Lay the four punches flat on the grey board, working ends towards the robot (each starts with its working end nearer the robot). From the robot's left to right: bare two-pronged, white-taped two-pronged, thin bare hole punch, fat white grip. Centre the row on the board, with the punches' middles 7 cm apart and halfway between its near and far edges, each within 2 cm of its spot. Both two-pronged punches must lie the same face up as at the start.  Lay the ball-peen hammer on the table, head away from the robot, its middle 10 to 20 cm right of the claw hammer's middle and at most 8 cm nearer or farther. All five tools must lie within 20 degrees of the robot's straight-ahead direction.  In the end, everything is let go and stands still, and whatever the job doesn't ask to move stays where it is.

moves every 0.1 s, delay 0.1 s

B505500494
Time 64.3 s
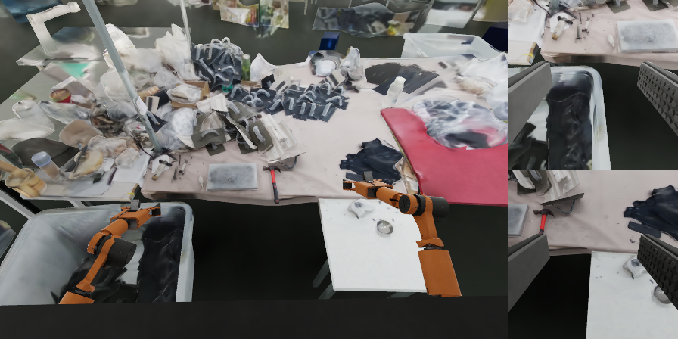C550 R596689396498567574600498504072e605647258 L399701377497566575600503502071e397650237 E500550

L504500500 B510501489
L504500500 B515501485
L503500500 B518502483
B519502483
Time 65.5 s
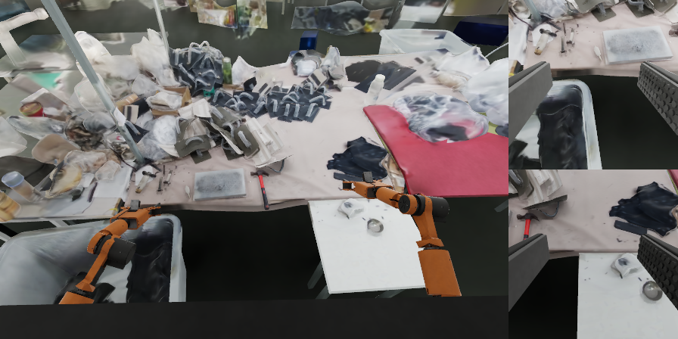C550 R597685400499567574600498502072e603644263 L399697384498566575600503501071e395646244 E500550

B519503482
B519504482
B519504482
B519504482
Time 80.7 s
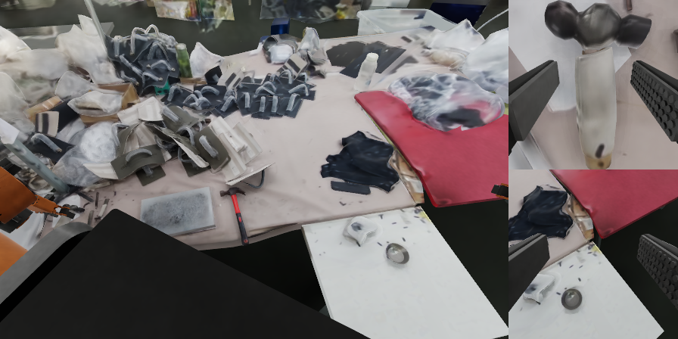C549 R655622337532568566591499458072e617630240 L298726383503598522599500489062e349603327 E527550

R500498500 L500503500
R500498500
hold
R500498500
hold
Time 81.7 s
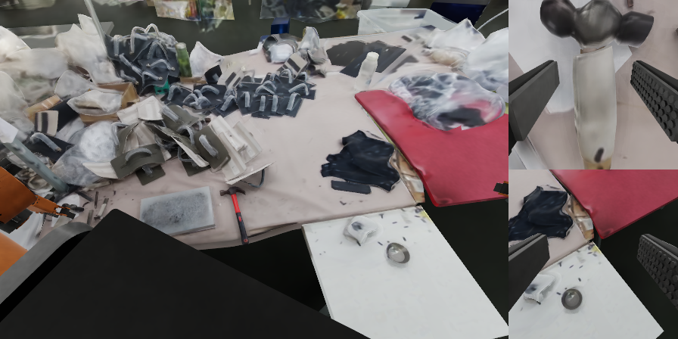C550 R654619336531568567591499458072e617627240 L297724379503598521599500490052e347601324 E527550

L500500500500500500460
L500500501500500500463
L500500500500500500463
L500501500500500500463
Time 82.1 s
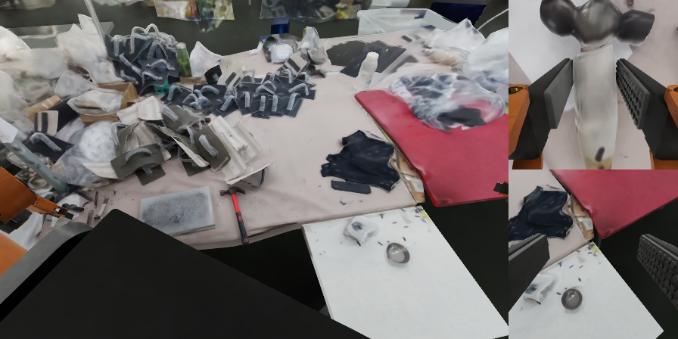C550 R654619336531568567591499458072e616627240 L297724379503598521599500490037e347600324 E527550

L500492500
L500483500
L500478500
L500477501
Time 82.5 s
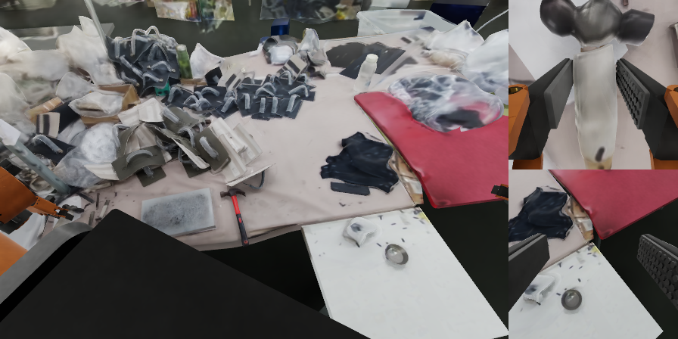C550 R654622331532567566590499457072e615629233 L297724376503598521599499489037e347601321 E527550

R500502500 L500486501
R500505499 L499495500
R500507500
R500507500
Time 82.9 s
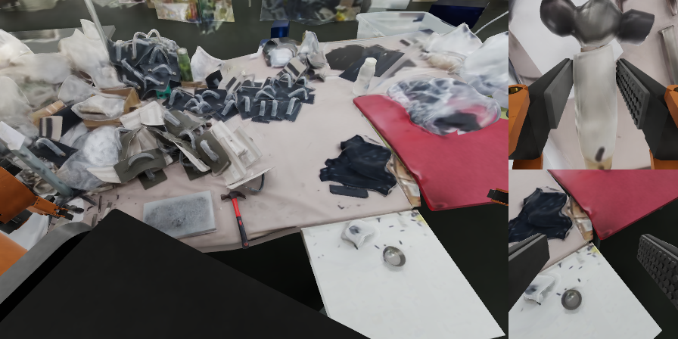C549 R657627337531567567591499459072e618633237 L299726377503598521600499490037e350603323 E527550

R500505500
R500503500
hold
hold
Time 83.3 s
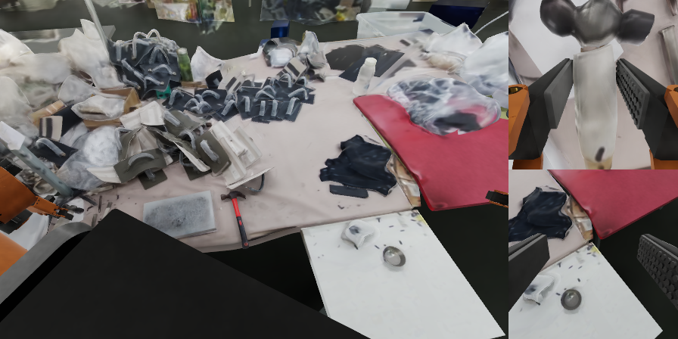C549 R657628337532567567591499458072e617633236 L299726377503598521600500490037e350603323 E527550

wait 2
L502499502e500499500
L508499507499501499490e500500500
L516497512498502499490e499500498
L524495517498503498490e498501495
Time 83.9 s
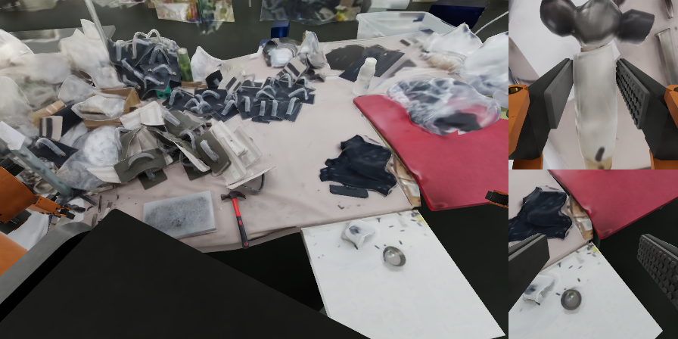C549 R657628337532567567591499458072e617633236 L302726380503598519599499489037e350603323 E527550

L531495520498504498490e496503491
L537494520497504499490e496503490
L542493518496505499490e496501493
L546492517496506499490e497499496
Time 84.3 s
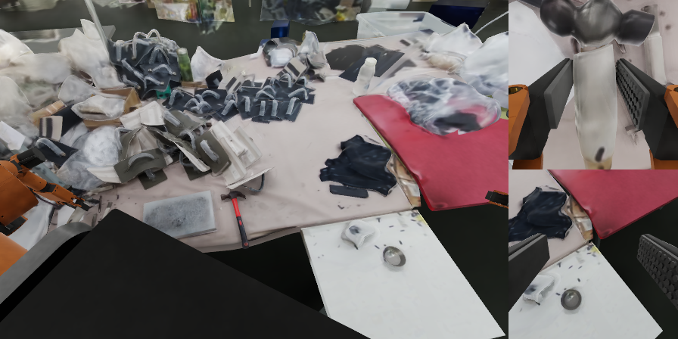C549 R657628337532567567591499458072e617633236 L317723389507599515599495484037e348603321 E527550

L549490515497505500490e496499495
L553488512497504501490e495500492
L552488507497504502490e496500493
L553487504498504502490e496499494
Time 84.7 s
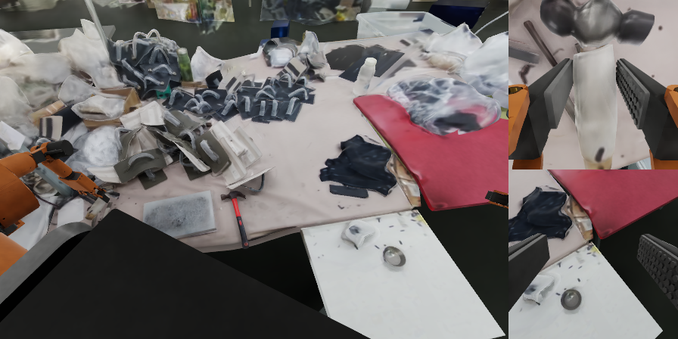C549 R657628337532567567591499458072e617633236 L340719395507599510598495480037e347603318 E527550

L552486502500504501490e495499493
L549485499501503501490e496499493
L544485497501502502490e497499495
L538487495e498499496
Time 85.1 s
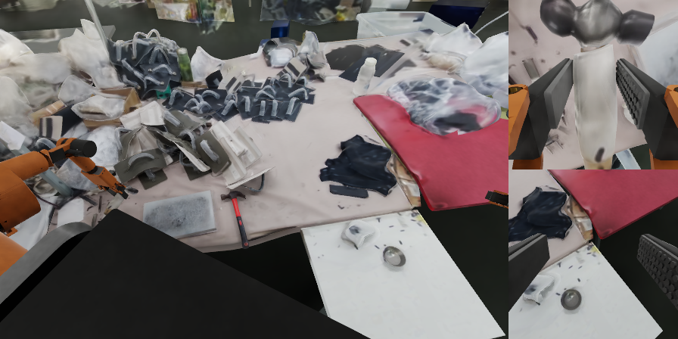C549 R657628337532567567591499458072e617633236 L361713396506599510597497477037e345603316 E527550

L531488496501502501490e498499497
L523490497e498499497
L513494498e499500498
L504498499e499500498
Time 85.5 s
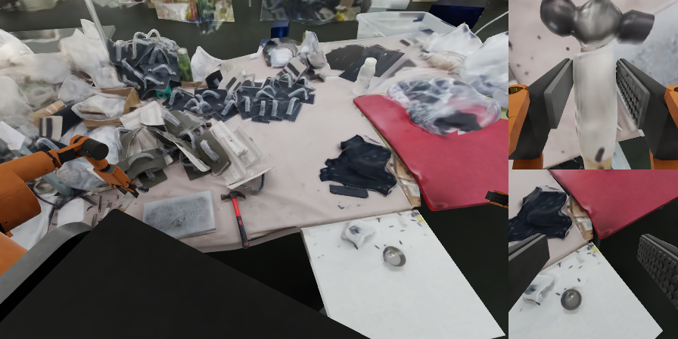C549 R657628337532567567591499458072e617633236 L371709395505599511597498475037e345603315 E527550

hold
hold
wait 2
L507503498e502505498
L528510491498498499490e511516499
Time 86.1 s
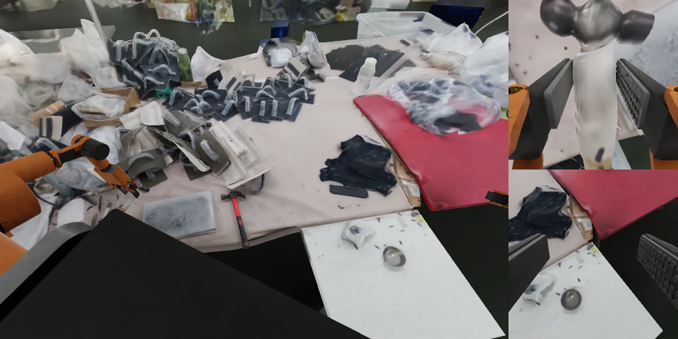C549 R657628337532567567591499458072e617633236 L371709394504599511597499475037e347606316 E527550

L556517484495497497490e525529503
L586517483494498496490e541540509
L610509486495499497490e556544515
L629492495499500497490e570542522
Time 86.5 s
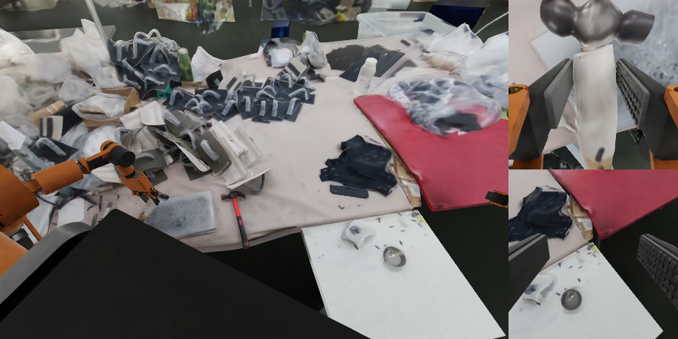C549 R657629337532567567591499458072e617633236 L404716388507600503598493480037e362618320 E527550

L639473504503501497490e580534527
L639455510506502497490e586523531
L629441513509501497490e585511530
L606438511510500497490e573502524
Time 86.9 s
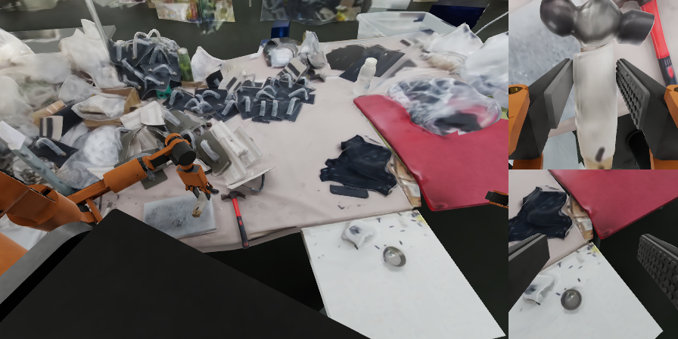C549 R657629337532567567591498458072e617633236 L460700392511599510598491480037e392629330 E527550

L583443509510501496490e559496519
L548464503506501497490e534496510
L518484502e514497504
L503497501
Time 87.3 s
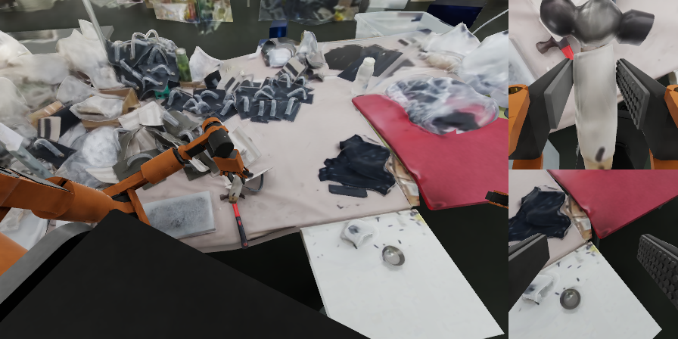C549 R657629337532567567591498458072e617633236 L483684394515597519597490479037e411629336 E527550

hold
hold
hold
L502501500e502500500
L507506499499498500490e506499500
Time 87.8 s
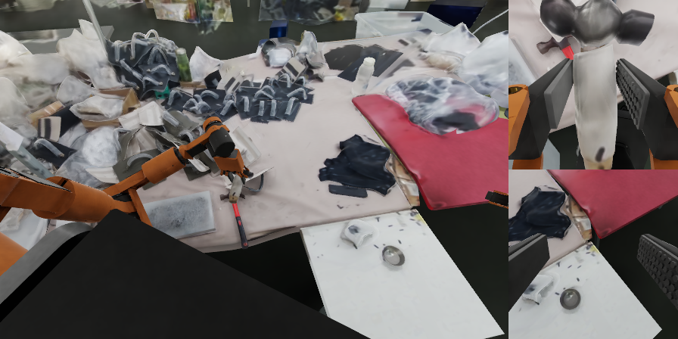C549 R657629337532567567591498458072e617633236 L483684394514597519597490479037e412629337 E527550

L514512498498497500490e512498502
L521518497497496500490e518498503
L527523496496495500490e523496504
L531527495495494501490e528495504
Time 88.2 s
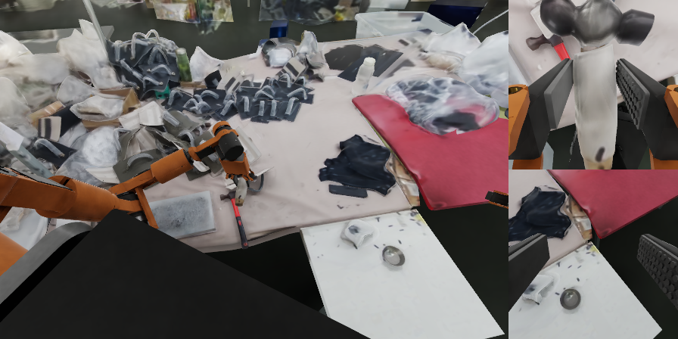C549 R657629337532567567591498458072e617633236 L490692394512598516598490486037e418628338 E527550

L533529494496493501490e531493504
L534530493496492501490e533492504
L533531493496492502490e536490504
L530530493498492503490e537488503
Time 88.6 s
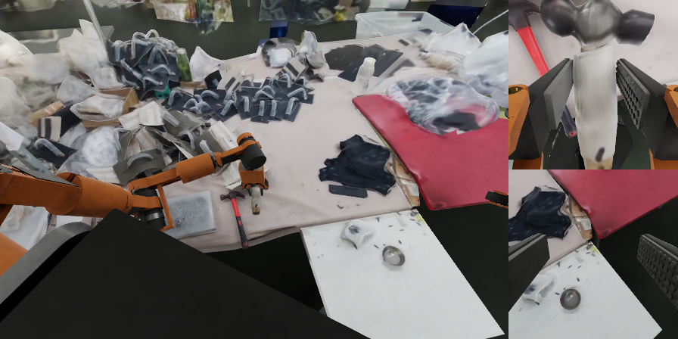C549 R657629337532567567591498458072e617633236 L503706391508599511600492499037e432625340 E527550

L530527494499492503490e538486502
L526525496500492503490e538484502
L521522499501492503490e537483501
L518517502502492503490e535482500
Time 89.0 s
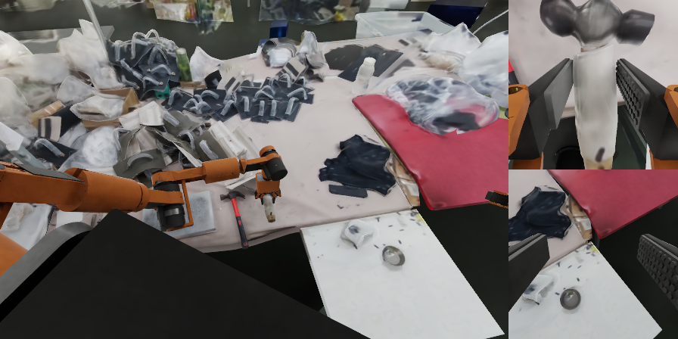C549 R657629337532567567591498458072e617633236 L514717390502599511599496512037e447619341 E527550

L513513505503492503490e534481499
L510509507504493503490e531482498
L508506508504494503490e528483497
L504503509504495502490e523485497
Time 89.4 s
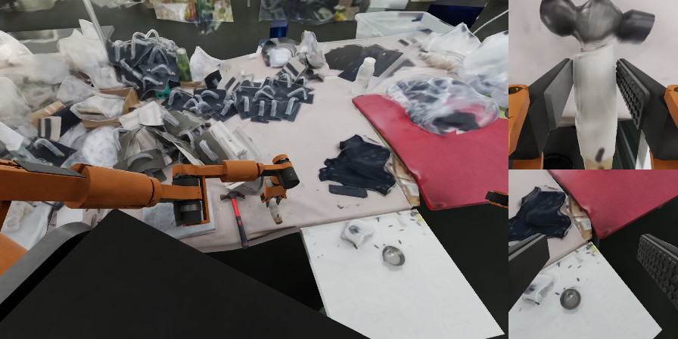C549 R657629337532567567591498458072e617633236 L518722393496599516597500523037e459612341 E527550

L503500509503495501490e517488497
L501500507502497501490e514490497
L501499504502498501490e509494498
Le503497499
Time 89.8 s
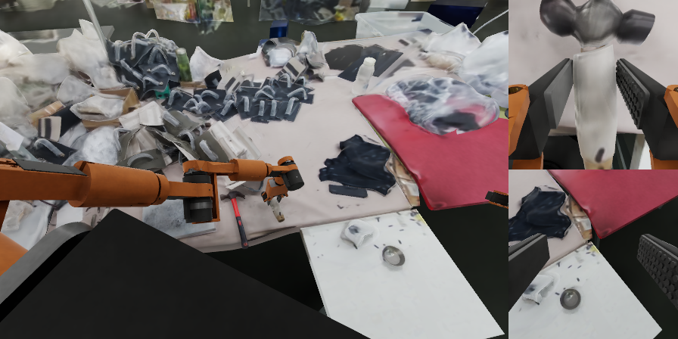C549 R657629337532567567591498458072e617633236 L518723395494598520596500528037e465608340 E527550

hold
hold
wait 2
L499510501
L499517502
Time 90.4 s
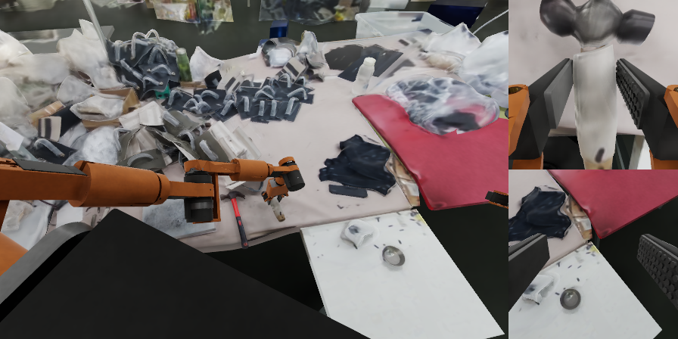C549 R657629337532567567591498458072e617634236 L518724396494598520596500528037e468607339 E527550

L502516501
Re503504505 L506506501e509501497
L501509501
L500509500
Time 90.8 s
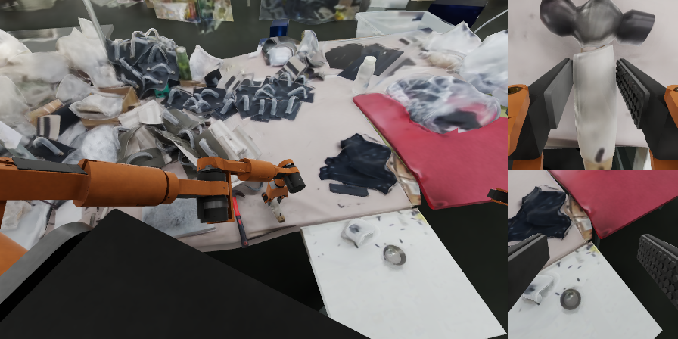C549 R656628338531568567591499459072e617633239 L517727397493598520596500529037e474604338 E527550

R500498500 L500510500
R500496500 L500508499
R500497500 L501507500
R500497499 L500506500
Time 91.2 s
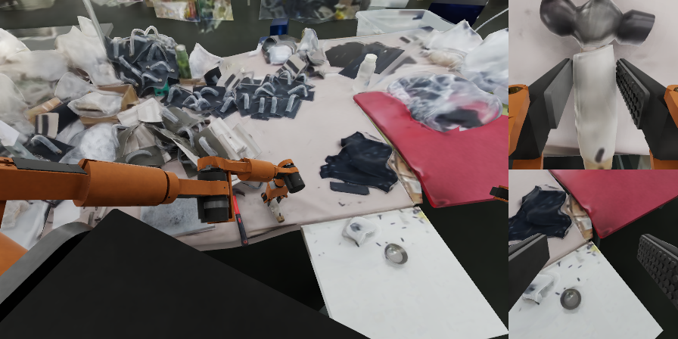C550 R654624331532568566590499457072e615631233 L517727392494598520596500527037e473602333 E527550

R500497500 L500506500
R500497500 L500506500
R500497500 L500504500
L500503500
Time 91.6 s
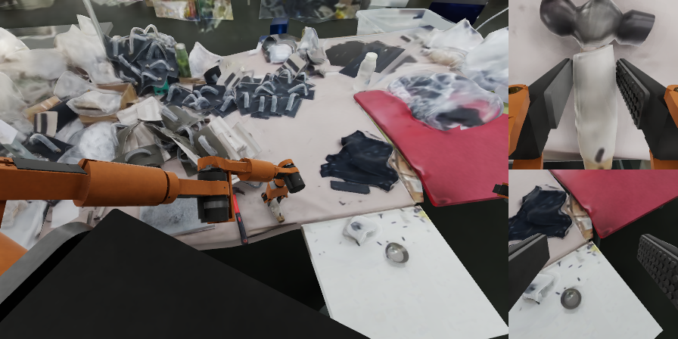C549 R655622337532568566591499458072e617630241 L518727398494598520596500527037e474602339 E527550

R500498500
R500498500
R500498500
hold
hold
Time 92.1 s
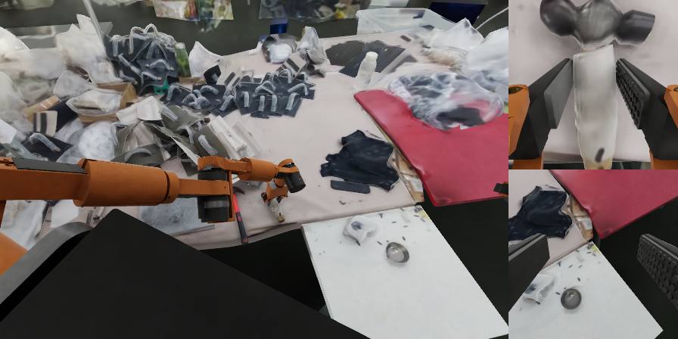C550 R654619336532568567591499458072e617628240 L516724396494598520596500528037e473600336 E527550

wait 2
L500500500500500500524
L500500500500500500524
L500500500500501500523
L500500500500500500509
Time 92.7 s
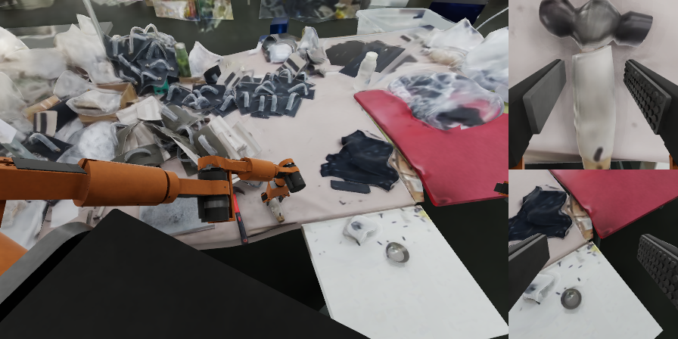C550 R654619336532568567591499458072e617627240 L517724396494598520596500527058e473599336 E527550

L499489500
L499478500
L500471500
L500471500
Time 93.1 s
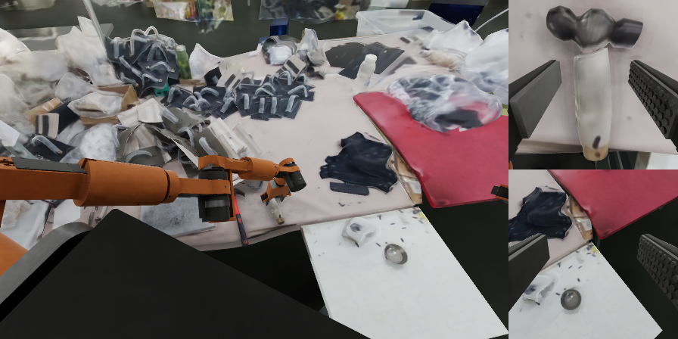C550 R654622331533567566590499457072e615630233 L517722392493598520596501527059e474598332 E527550

R500502500e501504501 L501482500e450541516
R499506499e503511505 L504492500e438562520
R500508499e504514506 L497498504e437568522
R500509501e503512504 L501496501e440564520
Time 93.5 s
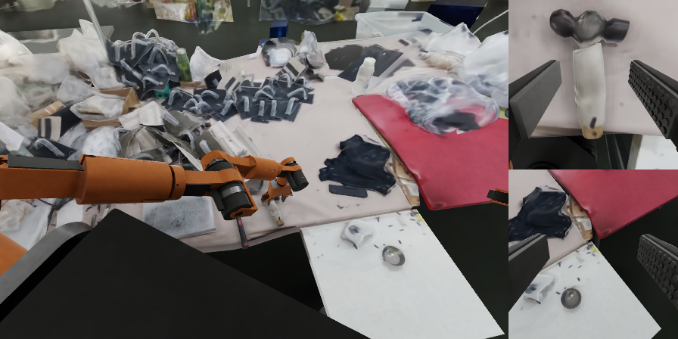C549 R657627337531567567591499459072e618633238 L521721402495597523595498530059e476601336 E527550

R500506500 L500504477497504501500e457539515
L496509478496504502500e483515506
R500498500 L498503496e495506502
hold
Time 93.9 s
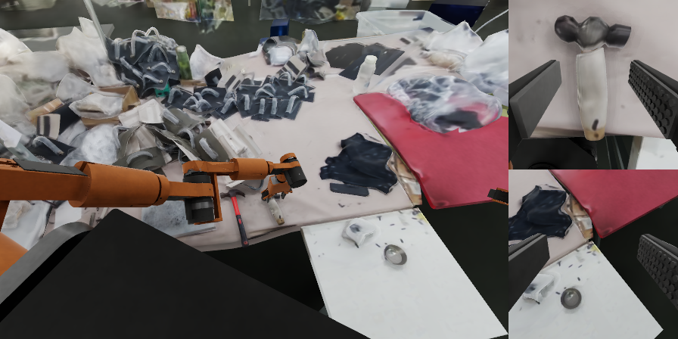C550 R654626331532568566590499457072e614632232 L519719391495598520597500526059e463609336 E527550

R500498500
R500498500
hold
hold
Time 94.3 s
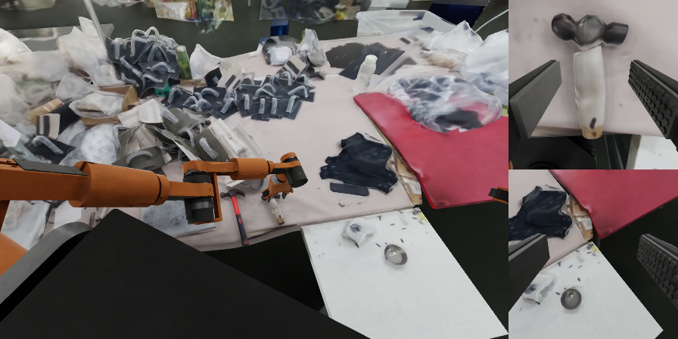C550 R654625331532568566590499457072e614631232 L519718391495598520597500526059e462609336 E527550

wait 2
L500499499e497503500
L500497498499502499500e494507499
L499492499498504499500e489511498
L494487501497504499500e486514497
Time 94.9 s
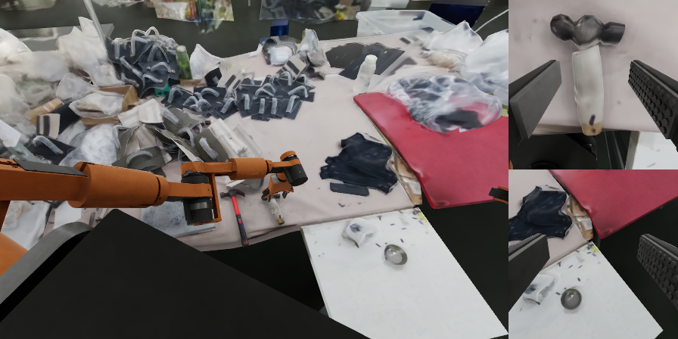C550 R654625331532568566590499457072e614631232 L519716391496598519597499523059e459612336 E527550

L488481506498504498500e482517496
L476477515499502498500e478521494
L461473523e478521492
L445470529501498501500e477521490
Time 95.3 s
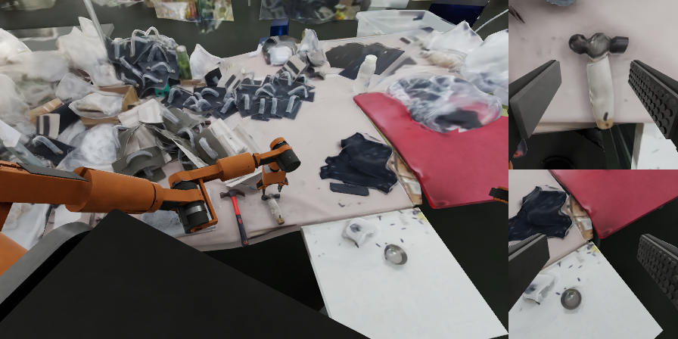C550 R654625331532567566590499457072e614631232 L510706397499599517598497518059e451619333 E527550

L427469530502495502500e475521488
L412470527502493503500e474521487
L405472520501491504500e476518487
L399476510500489505500e478516487
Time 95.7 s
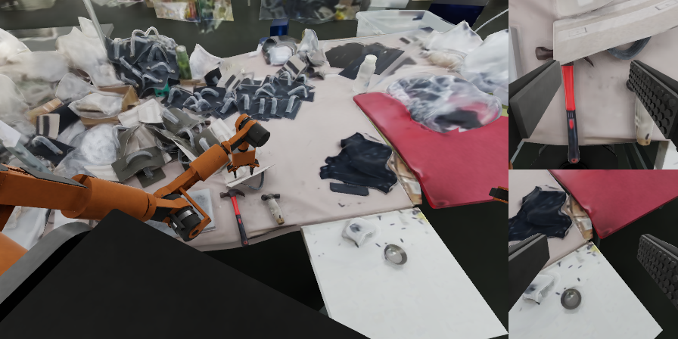C550 R654625331532567566590499457072e614631232 L474692408493598519596501526059e441627328 E527550

L404479500500489505500e480514487
L417483493500490505500e483512488
L437487490500492504500e488509491
L463493492499495502500e493505495
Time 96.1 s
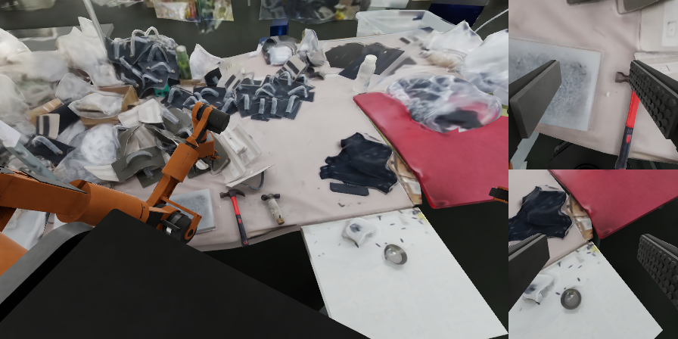C550 R654625331532567566590499457072e614631233 L439684407484597517592508539059e435632324 E527550

L486498496e498502499
L498500500
hold
hold
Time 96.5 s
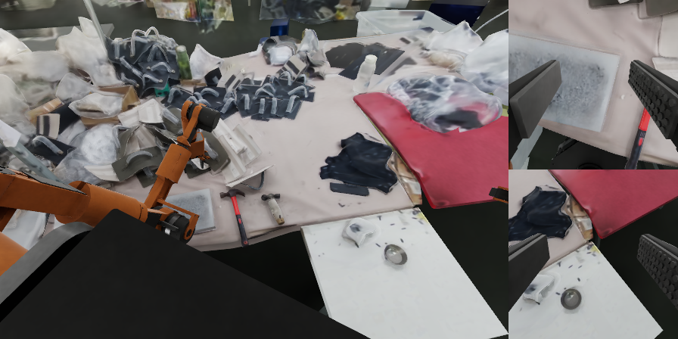C550 R654625331532567566590499457072e614631232 L436684406483597516591509541059e432634321 E527550

hold
L495509496500500499500e496505494
L481530486499501496500e487514480
L462554472498501493500e475524463
L442566462499501492500e465528449
L420568451501500494500e457527436
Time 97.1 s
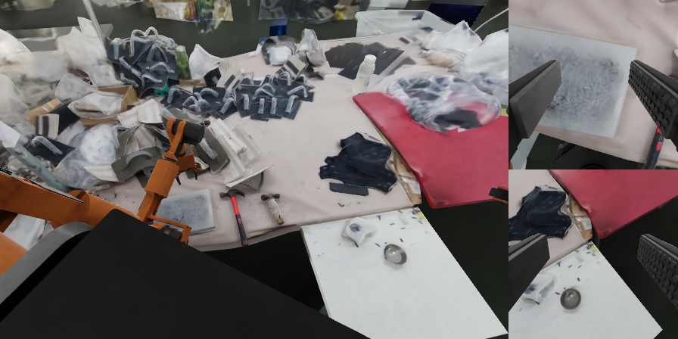C550 R654625331532567566590499457072e614631232 L422703396493599515592501538059e424640308 E527550

L404558445503498497500e455521430
L398539447506498501500e457513432
L398521451508497505500e460506436
L414508459507498506500e469501449
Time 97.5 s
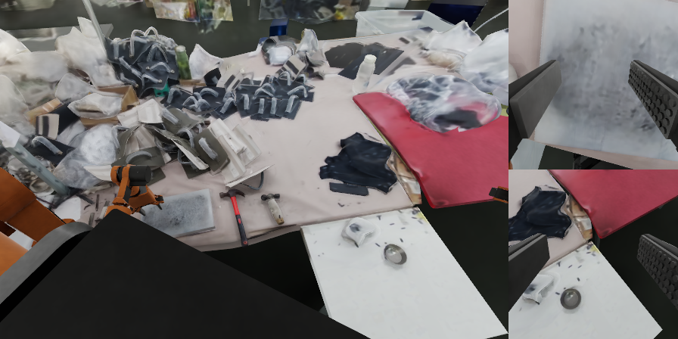C550 R654625331532567566590499457072e614631233 L379721374492597523591498541059e408647283 E527550

L446501475504499504500e481499470
L480500490e492499489
L497500499
hold
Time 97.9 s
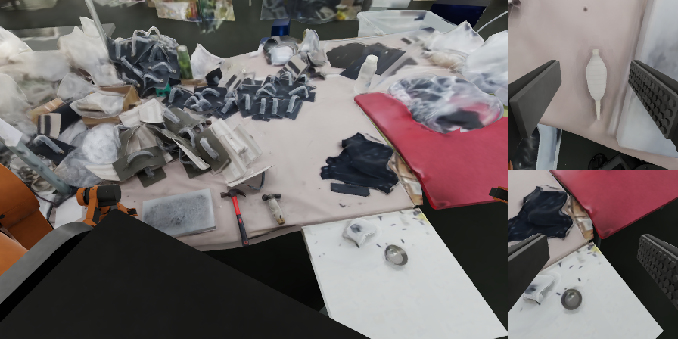C550 R654625331532567566590499457072e614631233 L366721367488596527591500542059e402647272 E527550

hold
hold
L502506497500498500489
L504513495500496500489
L502508497500497501491
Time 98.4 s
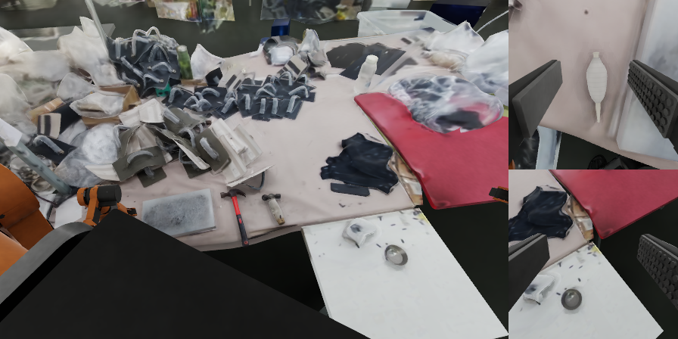C550 R654625331532567566590499457072e614631233 L366723367487595527590500544049e402647272 E527550

L502508498
L502510500
L502510499500499500500
L501506499
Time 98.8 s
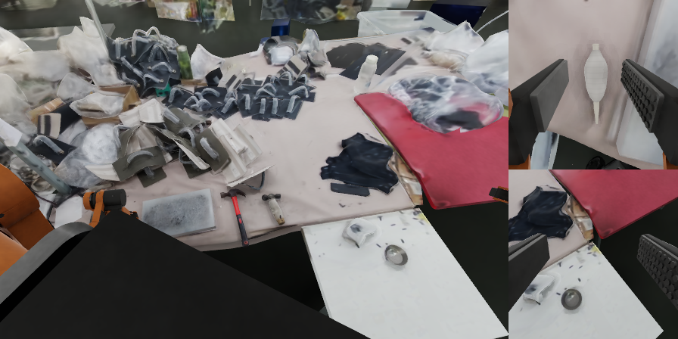C550 R654625331532567566590499457072e614631233 L366726366485595526589501545047e404647272 E527550

L500505500
L500505501
L500505501
L500506501
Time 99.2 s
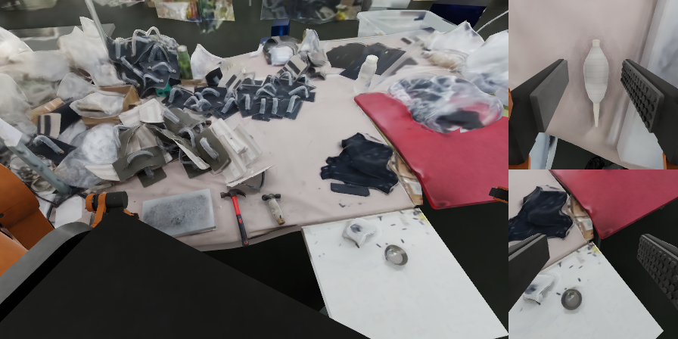C550 R654625331532567566590499457072e614631233 L367728366485595526589501546047e405647271 E527550

L500506500
L500505500
L500503500
hold
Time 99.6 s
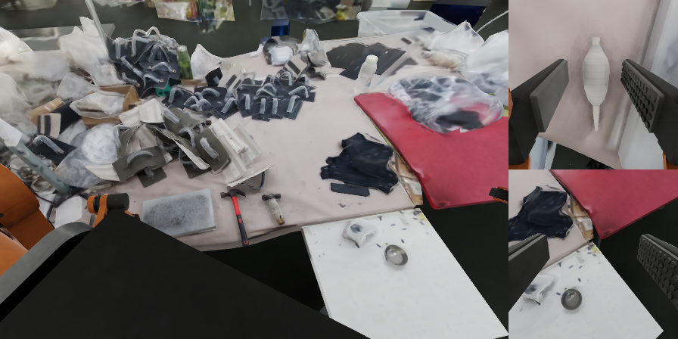C550 R654625331532567566590499457072e614631233 L367730366486595526589501546047e405647272 E527550

hold
hold
L500500501500500500460
L500500500500500500460
L500500500500500500463
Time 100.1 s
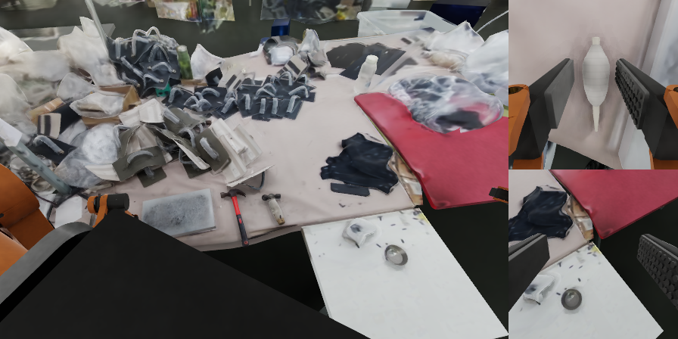C550 R654625331532567566590499457072e614631233 L367730366486595526589501546023e405647272 E527550

L500500500500500500477
L500500500500500500477
L500500500500500500477
L500488500
L500475501
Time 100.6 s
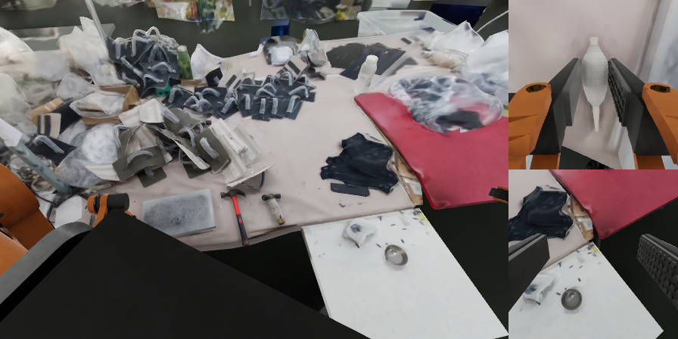C550 R654625331532567566590499457072e614631233 L367728366486595526589501546023e405647272 E527550

L500471501
L500472500
L501484500
L500496500
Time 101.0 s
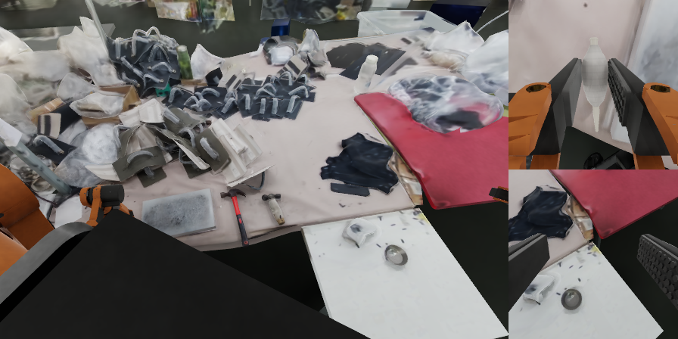C550 R654625331532567566590499457072e614631232 L368718366486595526589501546023e405647272 E527550

hold
hold
L506501503e500500503
L520504512499502498490e501501508
L539507521499504497490e501501515
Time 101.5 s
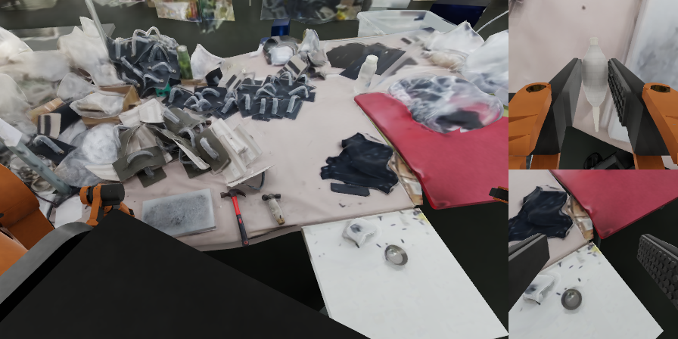C550 R654625331532567566590499457072e614631232 L371719368487596526589500545023e405647274 E527550

L556506528499505498490e503501519
L568506530499506498490e504501523
L575505531499507498490e505500527
L578503528499508499490e507499529
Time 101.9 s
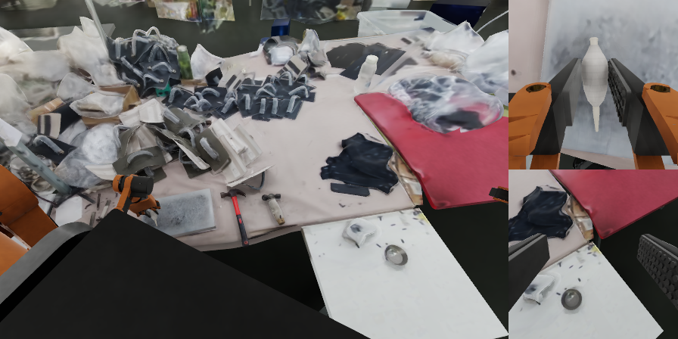C550 R654625331532567566590499457072e614631232 L399722380493597525592497538023e407647282 E527550

L577499525500508501490e508499529
L570497519501508502490e507498526
L564497514502508502490e507498523
L552496510502506502490e507497520
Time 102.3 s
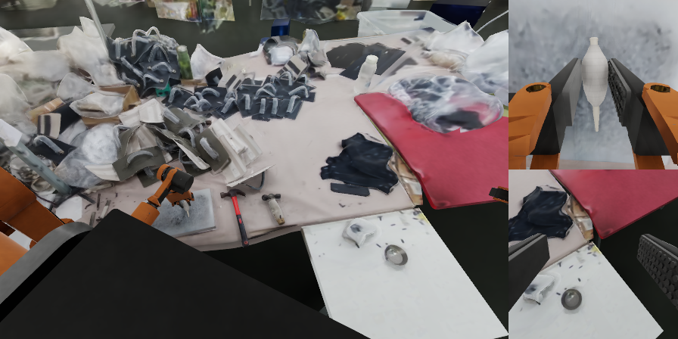C550 R654625331532567566590499457072e614631232 L429721389494596527596498528023e409647293 E527550

L538497506502505502490e505498515
L522498504501503501490e503499509
L508499501e502500504
hold
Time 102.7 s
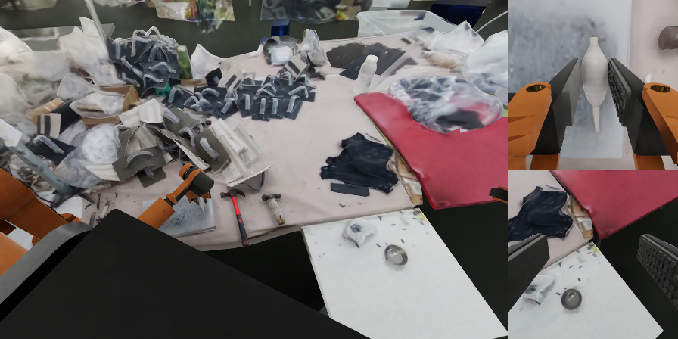C550 R654625331532567566590499457072e614631232 L440720391494596528597499523023e411646298 E527550

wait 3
L498504501
L496507502
L496506502501500501490
L498503501
